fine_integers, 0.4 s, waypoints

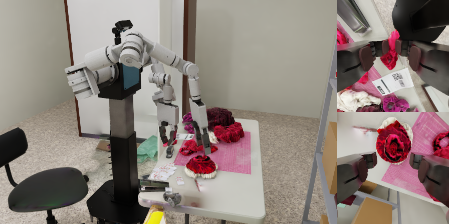R 617 -205 143, 15 9 -99, -53 85 0, 101. L 313 45 4, 0 0 -100, -93 36 0, 27. Camera 955 -1672 900, -33 88 -34, 94 35 0
61729,-20496,14264,-8268,28592,641,10100,31252,4507,421,-17800,25839,-29,2695

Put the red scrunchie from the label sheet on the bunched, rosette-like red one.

61738,-20499,14258,-8280,28597,652,10100,30703,4271,380,-17109,26400,46,2680
